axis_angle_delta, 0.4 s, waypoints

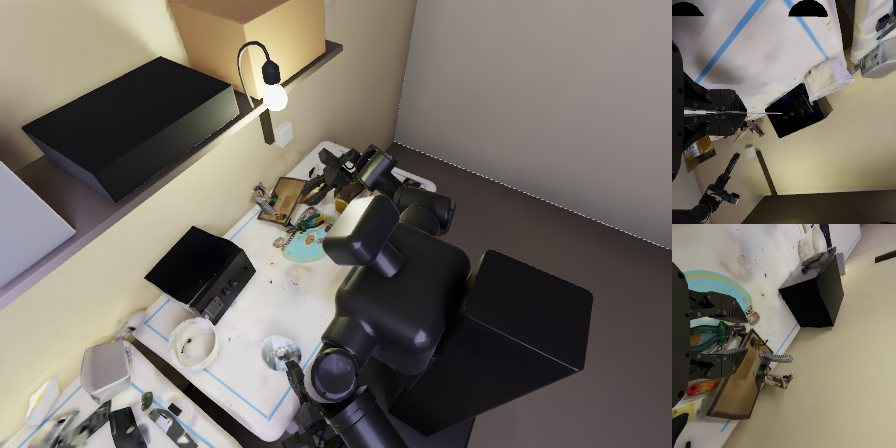R 446 -301 182, 57 50 -66, 68 -73 4, 44. L 166 202 78, 88 -48 -7, -14 -39 91, 1. Camera -88 354 1123, 32 -51 -80, -85 -52 0

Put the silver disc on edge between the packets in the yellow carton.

right position: -2.3 2.1 3.1; rotation: -0.23 0.09 0.97 23.5; gripper: 3.8
left position: 9.6 -8.7 4.4; rotation: 0.85 -0.45 -0.28 26.9; gripper: 0.0
